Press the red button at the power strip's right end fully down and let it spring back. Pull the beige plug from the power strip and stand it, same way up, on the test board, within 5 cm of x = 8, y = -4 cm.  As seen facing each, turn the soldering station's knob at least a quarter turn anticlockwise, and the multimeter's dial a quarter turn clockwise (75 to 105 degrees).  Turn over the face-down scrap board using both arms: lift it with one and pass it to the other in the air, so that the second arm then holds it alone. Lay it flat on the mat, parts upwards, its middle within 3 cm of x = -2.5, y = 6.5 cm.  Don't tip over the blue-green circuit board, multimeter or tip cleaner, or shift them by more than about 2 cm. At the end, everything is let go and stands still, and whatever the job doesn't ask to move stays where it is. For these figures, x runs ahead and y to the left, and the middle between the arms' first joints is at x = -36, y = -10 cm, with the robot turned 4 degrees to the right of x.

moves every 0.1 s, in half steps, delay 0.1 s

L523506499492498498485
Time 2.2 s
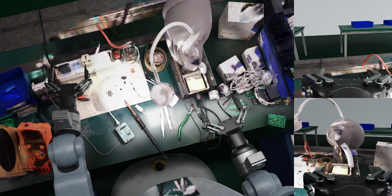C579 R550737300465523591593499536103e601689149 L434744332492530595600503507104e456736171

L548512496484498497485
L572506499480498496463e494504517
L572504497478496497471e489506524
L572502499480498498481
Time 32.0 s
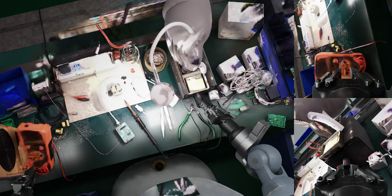C579 R543767305442537573570568521017e612707169 L410745246500579561496561421022e401595188

R498496500512500464490
R498496500512500464490
R498496500511500466490
R498496500511500466490
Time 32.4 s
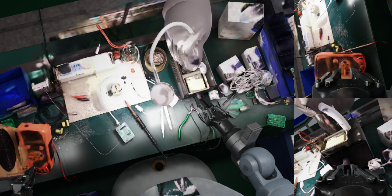C579 R543767305454545576586545526017e612705168 L410745246500579561496561421022e401595188

R498494500511500466490
R496494499511500466490
R498496500511500466490
R498496500511500466490
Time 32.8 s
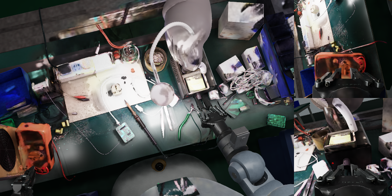C579 R543767305465549580593522528017e612706168 L410745246500579561496561421022e401595188

R496496499509500467490
R496496499507500475490
R496496499506500481490e504508511
R496496499504500491514e506504509
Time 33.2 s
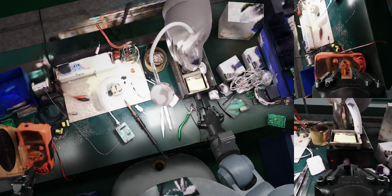C579 R544767305477550583596496529017e611708169 L410745246500579561496561421022e401595188

R494496499502498498512
R496496499500498502511
hold
hold
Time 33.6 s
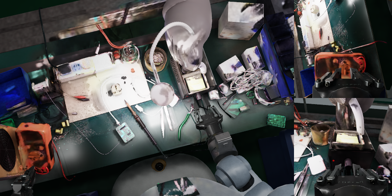C579 R543766305478550584596494529028e611708170 L410745246500579561496561421022e401595188

hold
hold
R500500500498500508500
R500500500494500517500
R502500500492500527500
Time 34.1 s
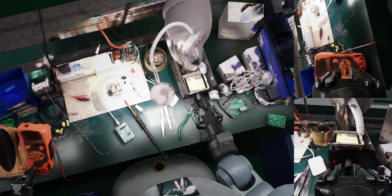C579 R543766305475550583596498529028e612708170 L410745246500579561496561421022e401595188

R502498500491500531500
R504500501489502532500
R502502500489502534500
R502502498490500537500
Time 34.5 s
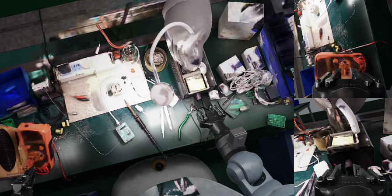C579 R542766305464549580593523528028e613706169 L410745246500579561496561421022e401595188

R502504498488500536500
R502504498489500534500
R502504498489500534500
R502504498488500536500
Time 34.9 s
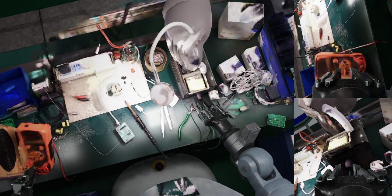C579 R542765305452543576583549525028e614705169 L410745246500579561496561421022e401595188

R502504498489500534500
R502506500489500534500
R502504502489500534500
R502504502493500525500
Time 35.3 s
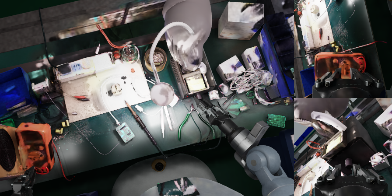C579 R542766304441535573567571520029e614706170 L410745246500579561496561421022e401595188

R503504503494500517500
R502504502496500509471
R503502503500500502471
R500498502500500502481
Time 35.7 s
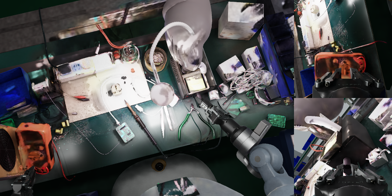C579 R542767304438532571559579517018e614707171 L410745246500579561496561421022e401595188

R498496502500500502483
R498496502502500500483
R498498502502500500483
R498498502504500493490
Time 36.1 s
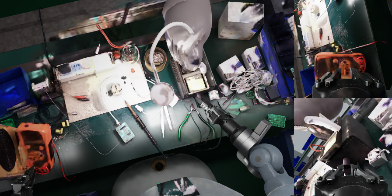C579 R542767304437532571559579517017e614707171 L410745246500579561496561421022e401595188

R500498502506500483490
R500498502508500473490
R500498502511500468490
R500496502512500464490
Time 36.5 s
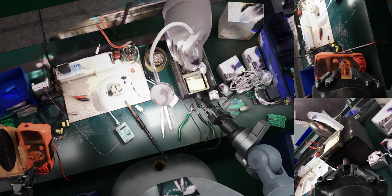C579 R543767304442537573570568521017e614706170 L410745246500579561496561421022e401595188

R500496502512500464490
R500496502512500464490
R498496502512500464490
R498496502511500466490
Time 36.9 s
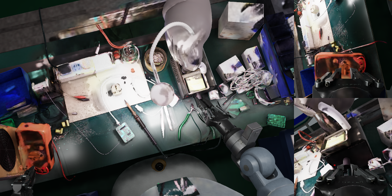C579 R543767304453545576586545526017e614705169 L410745246500579561496561421022e401595188

R498496502513500466490
R498496502514500464490
R498496502512500464490
R498496502511500468490
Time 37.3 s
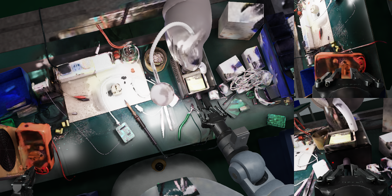C579 R543767305466549580594518529017e614706170 L410745246500579561496561421022e401595188

R498496502511502468490
R498496500509502475490
R496496501506500483490
R496496499504500491490
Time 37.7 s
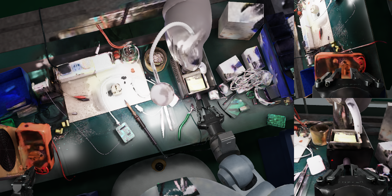C579 R544767305477550583596496529017e612708170 L410745246500579561496561421022e401595188

R496496501
R496496499
R496496499
R496496501
R496496501
R496496499
R496496499
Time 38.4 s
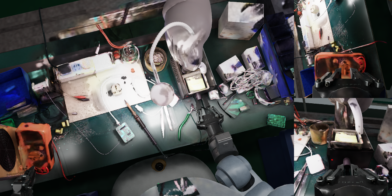C579 R544767305479550584596493529017e612708171 L410745246500579561496561421022e401595188

R496496499
R496496501500500502514
R496496501500500502513
R496496499500500500511
R502504500
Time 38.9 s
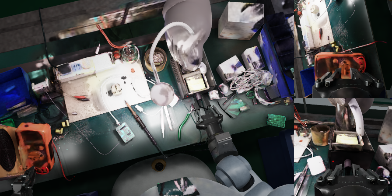C579 R543766305478549584596493529027e612708171 L410745246500579561496561421022e401595188

R504504501
R504502501
hold
R512486482
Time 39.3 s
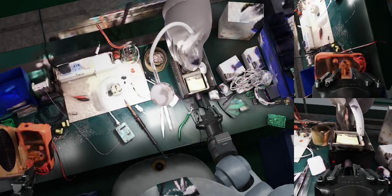C579 R543766305478550584596493529028e612707170 L410745246500579561496561421022e401595188

R522470466
R538460457495488497500
R550456459491476496500
R552462476490470492506
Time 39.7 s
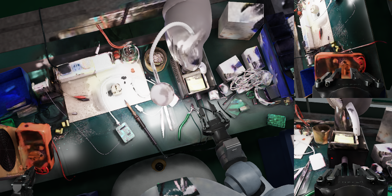C579 R548761298474552581594494534028e619698168 L410745246500579561496561421022e401595188

R545474489488468491506
R544478495486466491507
R546480494486466489500
R546482494488466489505
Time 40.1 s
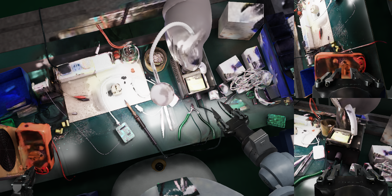C579 R557756295459562567583494555035e636679175 L410745246500579561496561421022e401595188

R546486494486466491500
R553490493484466488505
R557492494485468485500
R561496493485472483505
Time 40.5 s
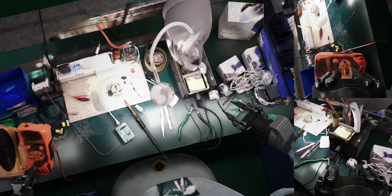C579 R565753293449571549566496575040e645666183 L410745246500579561496561421022e401595188

R561498491484472480500
R564502487485474476505
R566504487485476474500
R566508486485478472500
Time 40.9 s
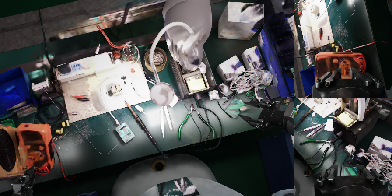C579 R577752290452583530550497587045e650659191 L410745246500579561496561421022e401595188

R566510486486480470500e517458546
R565514481486484468505e515458544
R566516479487484466505
R562514478486484468505
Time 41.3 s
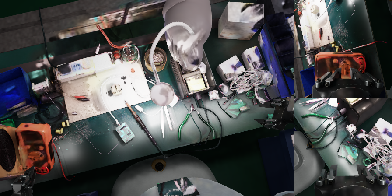C579 R591755287469594516537497593048e652652199 L410745246500579561496561421022e401595188

R555512483489486473500
R537510488492490482500
R531508488493492484500
R529508490493492484500
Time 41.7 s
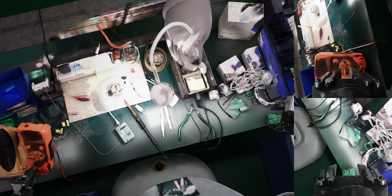C579 R601757284484599507529498596051e654649205 L410745246500579561496561421022e401595188

R524508491495494487500
R520506492496494489500e503512507
R518504494496496491500e502514502
R511502496497498493500
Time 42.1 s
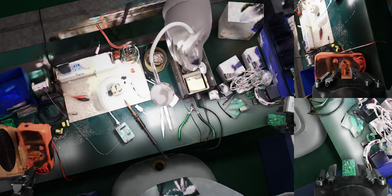C579 R606758282494600503524498597052e654649208 L410745246500579561496561421022e401595188

R513504497497496493500
R511504494495496493500
R513504495495496493500
R511502498497496495500
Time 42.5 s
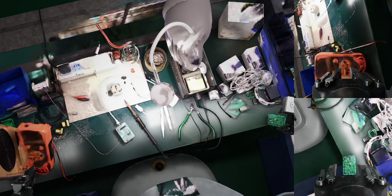C579 R609759281498600501522499597052e654649209 L410745246500579561496561421022e401595188

R505502497e501510496
Re499512494
hold
hold
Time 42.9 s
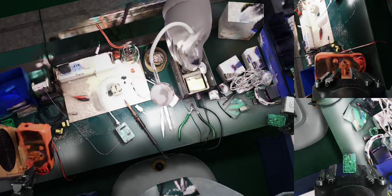C579 R610759281500600500521500598052e655650210 L410745246500579561496561421022e401595188

hold
hold
R508524502
R515542507
R511534504
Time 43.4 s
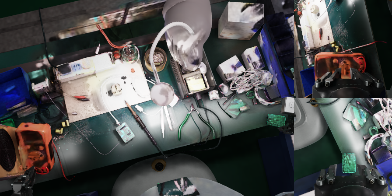C579 R611762281500600500521500598052e655650210 L410745246500579561496561421022e401595188

R507530504
R505532505
R507530504
R505524503
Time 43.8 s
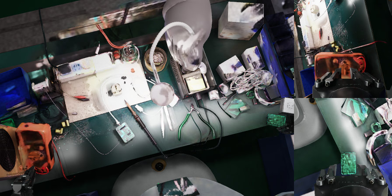C579 R613769282500600500521500598052e655651214 L410745246500579561496561421022e401595188

R502520502
R500516502
R499514504
R499516504
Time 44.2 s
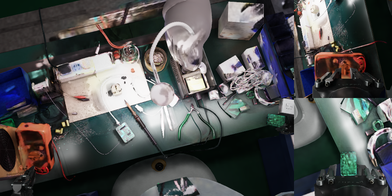C579 R613772282500600500521500598052e655651216 L410745246500579561496561421022e401595188

R498516502
R498514502
R500506502
R499502504
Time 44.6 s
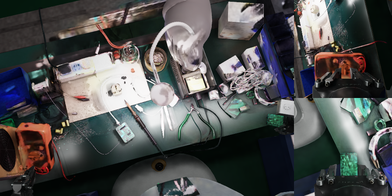C579 R613775282500600500521500598052e655651218 L410745246500579561496561421022e401595188

hold
hold
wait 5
R502500502502500500496
R501500506
